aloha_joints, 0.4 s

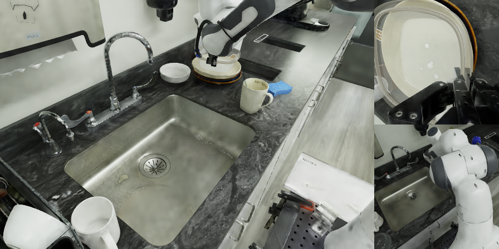R joints -8 28 -18 -102 -24 146 -25, 646 -347 123, 15 -46 -88, -29 83 -48, 8. Camera 205 449 542, 44 -63 -64, -80 -60 5
[-0.147, 0.490, -0.307, -1.787, -0.425, 2.552, -0.428, 0.09]

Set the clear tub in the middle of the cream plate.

[-0.189, 0.554, -0.297, -1.713, -0.416, 2.587, -0.480, 0.00]
